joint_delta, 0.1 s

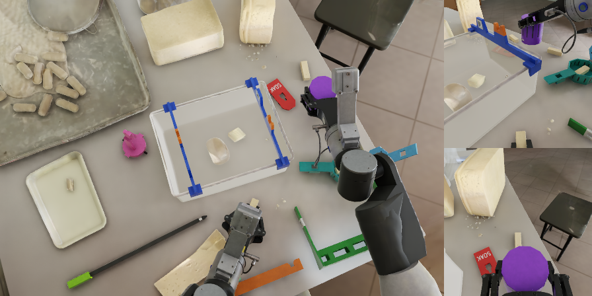R joints -8 12 4 -113 23 43 -24, 498 -339 98, 82 -27 -50, -30 -95 0, 60. L joints 3 20 54 -111 -17 36 14, 328 -100 28, 59 -58 -56, -70 -71 0, 13. Camera 181 27 968, 30 -12 -94, -38 -93 0

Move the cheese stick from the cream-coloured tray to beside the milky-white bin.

R500500500500500500500493 L499500503513502487496497
